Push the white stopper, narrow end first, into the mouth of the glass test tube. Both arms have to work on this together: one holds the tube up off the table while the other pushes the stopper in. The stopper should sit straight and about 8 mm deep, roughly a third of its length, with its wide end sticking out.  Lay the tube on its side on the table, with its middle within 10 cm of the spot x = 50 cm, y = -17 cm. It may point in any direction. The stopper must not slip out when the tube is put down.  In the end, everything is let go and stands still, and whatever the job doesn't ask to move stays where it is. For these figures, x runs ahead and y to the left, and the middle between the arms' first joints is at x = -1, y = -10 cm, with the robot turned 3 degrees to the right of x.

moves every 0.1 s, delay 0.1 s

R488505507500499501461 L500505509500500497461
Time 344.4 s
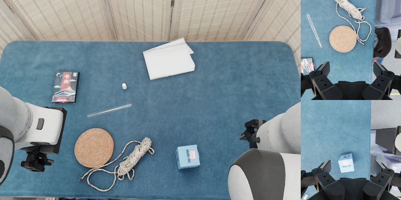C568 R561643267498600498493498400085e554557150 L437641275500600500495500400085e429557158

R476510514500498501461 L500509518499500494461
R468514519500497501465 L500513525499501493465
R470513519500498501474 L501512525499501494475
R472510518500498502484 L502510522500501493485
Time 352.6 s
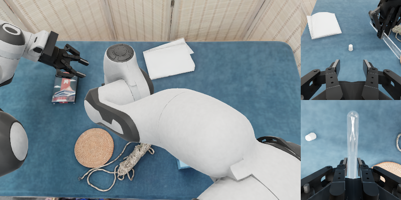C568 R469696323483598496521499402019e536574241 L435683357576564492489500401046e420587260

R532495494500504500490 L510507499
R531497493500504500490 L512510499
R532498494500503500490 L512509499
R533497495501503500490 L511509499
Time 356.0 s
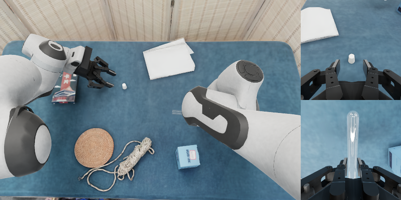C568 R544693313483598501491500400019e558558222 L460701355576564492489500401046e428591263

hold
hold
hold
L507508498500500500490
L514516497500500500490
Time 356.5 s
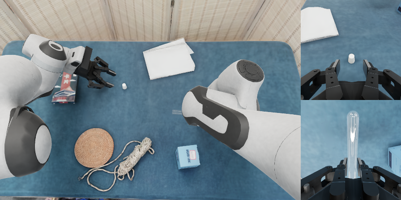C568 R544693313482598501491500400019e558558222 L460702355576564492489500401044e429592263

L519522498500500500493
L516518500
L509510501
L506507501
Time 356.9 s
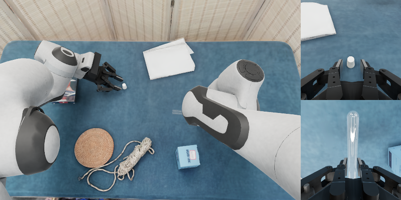C568 R544693313482598501491500400019e558558222 L467709354576565491489499401036e431595265

L506508500
L505507500
L503504501
L503503501
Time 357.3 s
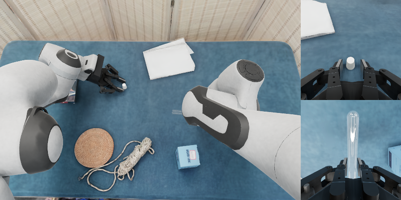C568 R544693313482598501491500400019e558558222 L469712353576565491489500401036e432596266

L502502501500500499464
L502502501500500499464
L500500502500500500468
L500499501500500500478
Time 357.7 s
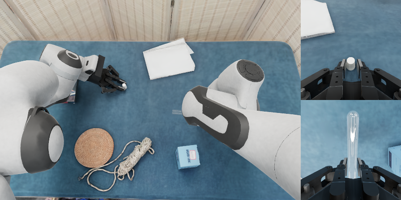C568 R544693313482598501491500400019e558558222 L469713353576564492489500401019e432597266

L500500500500500500484
L500500500500500500483
L500500500500500500483
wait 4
L500497500
L500495500
L500492500
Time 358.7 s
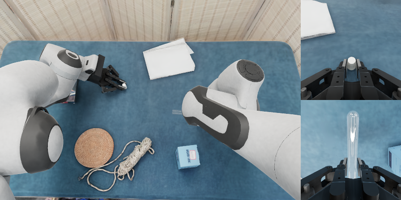C568 R544693313482598501491500400019e558558222 L469712354576564492489500401017e432596266

L500491499
L500494499
L500498499
hold
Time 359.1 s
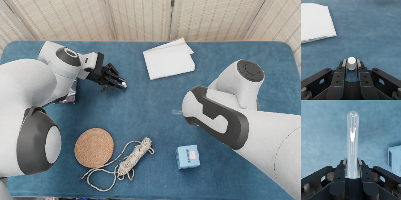C568 R544693313482598501491500400019e558558222 L469710354576564492489500401017e432595265

hold
hold
hold
L500499500501501505490
L500498500501503510490
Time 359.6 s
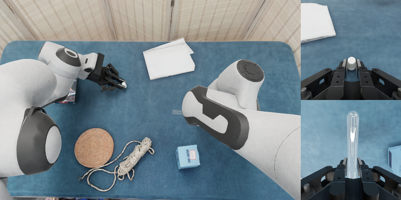C568 R544693313482598501491500400019e558558222 L469710354576565492489500401017e433594265

L502497500502503516490
L503498499503504518490
L501500498503504519490
L500500498503503518490
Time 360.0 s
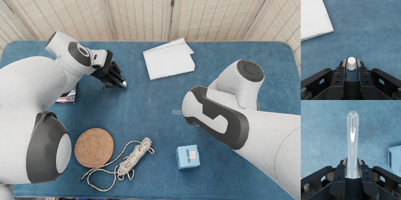C568 R544693313482598501491500400019e558558222 L470709354559580490483500401017e440590262

L499499500504503518490
L500499498504504518490
L501499498504504518490
L500500499504503518490
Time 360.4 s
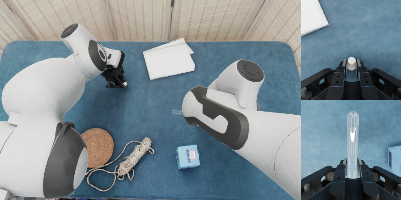C568 R544693313482598501491500400019e558558222 L470708354535593492477500403017e449586258

L499501499505503518490
L500500499505504518490
L501499499505504518490
L500499499506503518490
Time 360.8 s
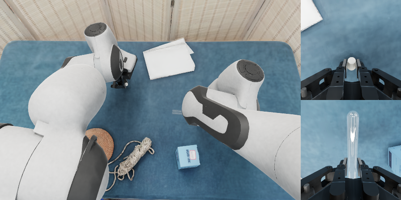C568 R544693313482598501491500400019e558558222 L471709354510599497471500404017e459585254

L499501500507503517490
L499503499507503517490
L500502499507504517490
L500501500507504518490
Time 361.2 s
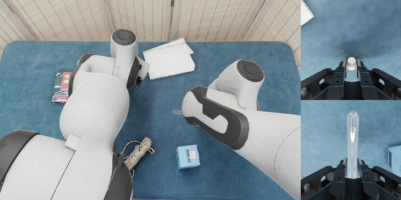C568 R544693313482598501491500400019e558558222 L471709353482598507465500406017e470587249

L500502499506503516490
L499503500506502514490
L499503501505502509490
L499502501504502506490
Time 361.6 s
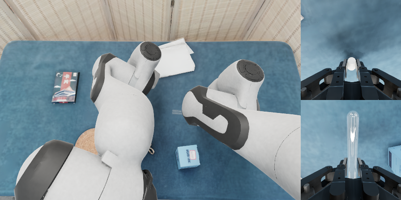C568 R544693313482598501491500400019e558558222 L472710353465593514461499408017e479590245

L498501501502500503519
L498500501501500501519
L500500501500500500519
L500500501500500500511
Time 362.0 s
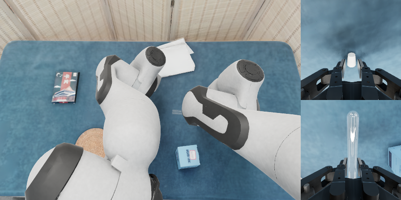C568 R544693313482598501491500400019e558558222 L471711353461591516460499408030e481591244

L500500501497500494500
L499501501495500487500
L497500502493500483500
L496500502493500484500
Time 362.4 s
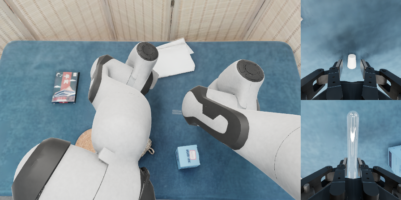C568 R544693313482598501491500400019e558558222 L470711354475596511461500408036e474589247

L501503499493500485500
L503503500493501485500
L500502501493501484500
L499502501493500484500
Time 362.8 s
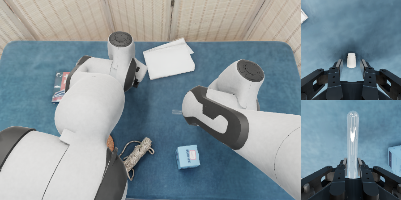C568 R544693313482598501491500400019e558558222 L470712353497600501460499408036e462587253

L499503501493500484500
L501503501493500485500
L501502502496500491500
L501501502
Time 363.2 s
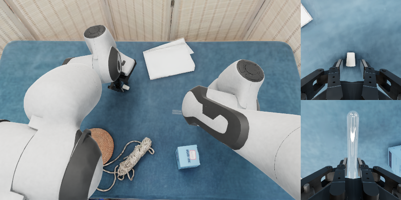C568 R544693313482598501491500400019e558558222 L469713354515599493461499408036e454587257

L505500499
L503500499
hold
hold
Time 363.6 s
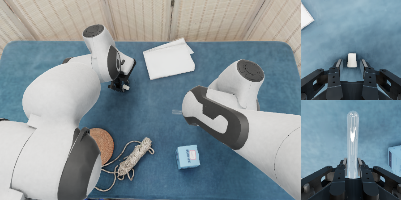C568 R544693313482598501491500400019e558558222 L470713354516598492461499408036e453588258

hold
hold
hold
hold
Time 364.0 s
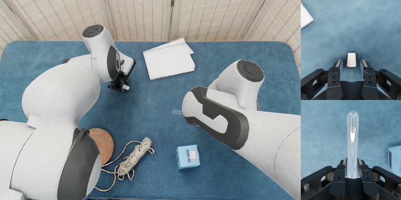C568 R544693313482598501491500400019e558558222 L470713354516598492461499408036e453588258

hold
L500501500
L500502499
L501502500500500500464
L501501500500500500464
L501500501500500500467
L500500501500500500478
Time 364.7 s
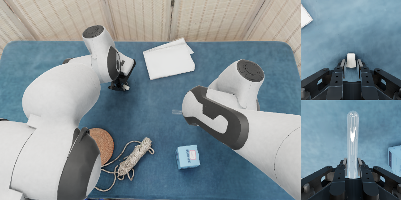C568 R544693313482598501491500400019e558558222 L470713353516598493461499408020e453588258

L500501501500500500482
L500501500500500500482
L500500500500500500482
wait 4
L500477500
L501453499
L511446484499497500490
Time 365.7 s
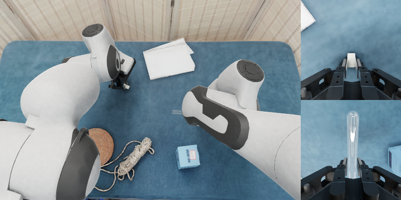C568 R544693313482598501491500400019e558558222 L470709354516598493461500408018e453586256

L521460468499493499490
L527488463500493499490
L523498469500494499490
L519498473500494499490
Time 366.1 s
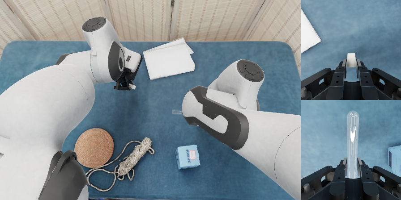C568 R544693313482598501491500400019e558558222 L479695343519598494469500405018e453573246

L512497482500496499490
L515497479500496499490
L517499476499494499490
L522499471500493498490
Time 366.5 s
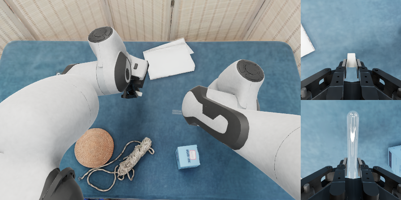C568 R544693313482598501491500400019e558558222 L486694335521598494476499403018e454569241

L515499480501496499490
L513499481500496499490
L516498478499494499490
L523497472500494498490
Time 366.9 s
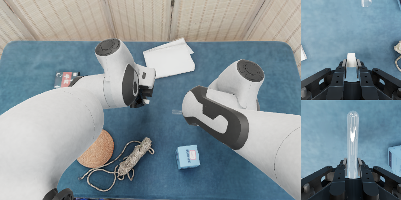C568 R544693313482598501491500400019e558558222 L494694326523597495484499401018e455566236

L516498479501496499490
L512500489
L513500494
L517499494500499500490
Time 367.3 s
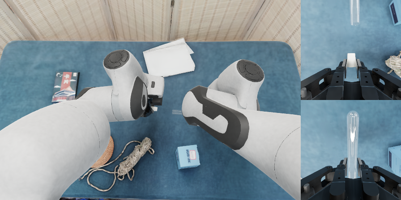C568 R544693313482598501491500400019e558558222 L501693319524597497488500401018e456564232

L513500495
L508500497
L507500497
L507500497500499500490
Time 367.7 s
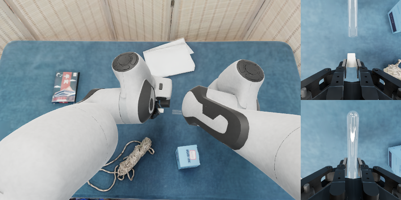C568 R544693313482598501491500400019e558558222 L506693318525597497489500401018e457564231

L507500497
L506500497
L507500497
L504500498
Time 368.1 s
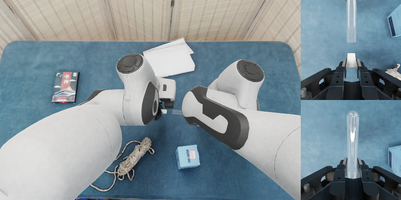C568 R544693313482598501491500400019e558558222 L509693317525597497490500400018e458564231

hold
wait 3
L501498500
L503495500
L504494500
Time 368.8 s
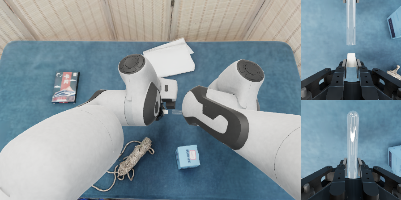C568 R544693313482598501491500400019e558558222 L510693316525597498490500400018e458564231

L506496498
L506499498
L508500498
L508500499
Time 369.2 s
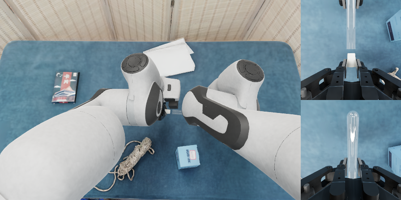C568 R544693313482598501491500400019e558558222 L513692316525597498490500400018e458564230

L505500500
L505500500
L507500499
L508500499
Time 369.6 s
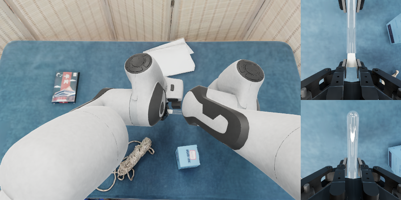C568 R544693313482598501491499400019e558558222 L515692316525597498490500400018e459564230

L508500499
L508500499
L507500499
L506500499
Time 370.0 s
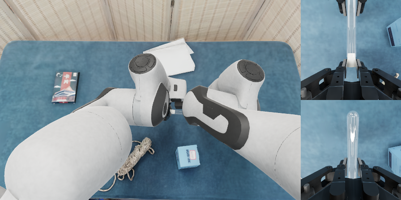C568 R545693313483598501491500400019e558558222 L517692316525597498490500400018e460565230

R498500500 L505500499
R497500500 L504500499
R497500500 L504500499
R497500500 L504500499
R497500500 L504500499
R497500500 L504500499
R497500500 L504500499
R497500500 L504500499499501500532
R497500500 L504500499499501500532
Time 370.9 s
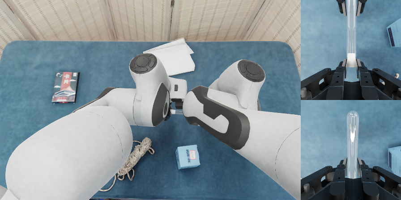C568 R545693313483598501491499400019e558558222 L517692316524597498490500400018e460565231

R497500500 L504499499500500500531
L500499500500500500522
R504500500 L483495501500500500513
L470490503
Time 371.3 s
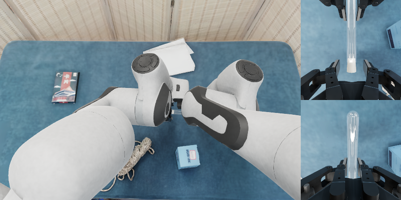C568 R544693313482598501491500400019e557558222 L517692316524597497490500401050e460564230

L476491502
R485501501 L479491500
R470502503500501500490 L478491501
R465503504 L470488502
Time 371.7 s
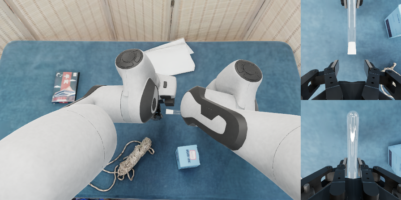C568 R541693313482598501491499400019e557558222 L508688317525597497490500400050e455562228

R471504505500502500490 L468486503
R476504505 L472487502
R472504505 L470488502
R473511504501501499490 L466486502
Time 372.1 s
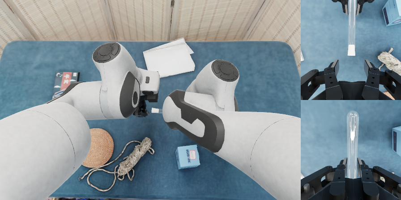C568 R528694314482598501489499401019e554559225 L495683318525597497490500400050e449559225

R480518503 L467486502
R484521503 L469487502
R491523503 L469488503
R497524503 L468487503
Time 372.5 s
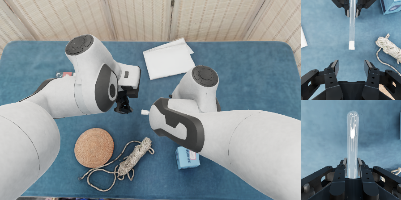C568 R519701314482598502489500401019e551563230 L481677319525597497490500400050e444556222

R502527502 L468487502
R501520502 L469487502
R500511502 L469487502
R500507502 L469487503
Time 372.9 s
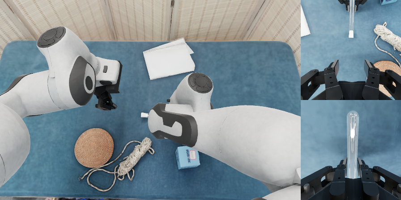C568 R519710315482598502488500401019e551567236 L467672321525597497490500400050e439554219

R500509502 L482492501
R500510502 L496497500
R501507501 L504502499
R501504501
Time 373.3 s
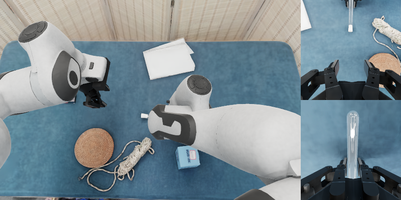C568 R518714315482598502488500401019e550569238 L461669321525597497490500401050e437553217

R501503501500501500525
R500502501500501500525
R500501501500500500525
R500500501500500500516
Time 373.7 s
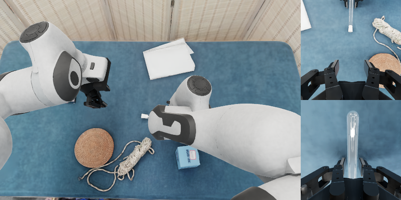C568 R519714315482598502488500401033e550569239 L461669321525597497490500401050e437553217

R500501501500500500507
hold
R500486501
R500470500
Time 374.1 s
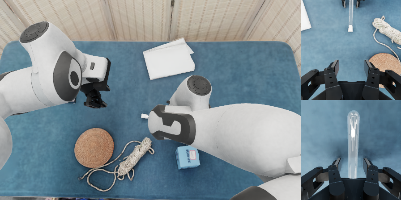C568 R518714315482598502488500401044e550568237 L461669321525597497490500401050e437553217

R500470499
R501474497
R501481498
R501476499
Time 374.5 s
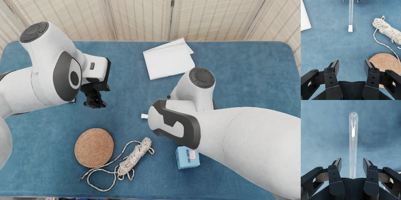C568 R519702315483598502488500401044e551563231 L461669321525597497490500401050e437553217

R500483498
R500490497
R500492498
R500486500
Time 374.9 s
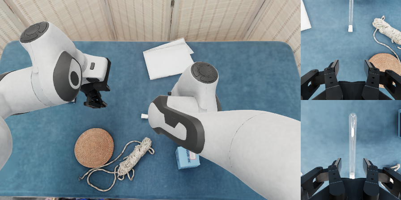C568 R519697315483598502488500401044e551561227 L461669321525597497490500401050e437553217

R500487499
R500492499
R500494499
R500492499
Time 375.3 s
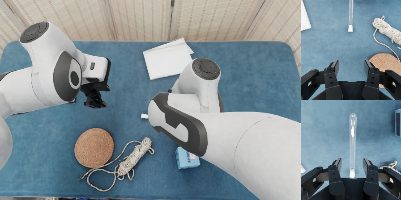C568 R518692315483598502488500401044e551559224 L461669321525597497490500401050e437553217

R500491499
R501493499
R501497499
hold
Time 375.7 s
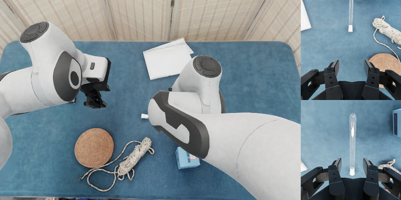C568 R519690315483598502488500401044e551558223 L461669321525597497490500401050e437553217

hold
hold
hold
hold
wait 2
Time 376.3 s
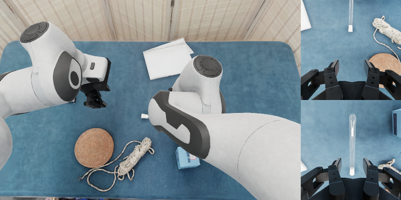C568 R519690315482598502488500401044e551558222 L461669321525597497490500401050e437553217

hold
hold
hold
hold
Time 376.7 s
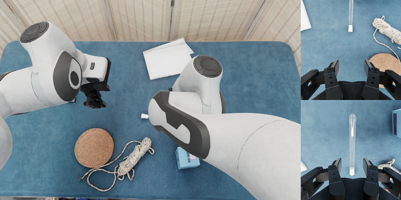C568 R519690315482598502488500401044e551558222 L461669321525597497490500401050e437553217

hold
hold
hold
hold
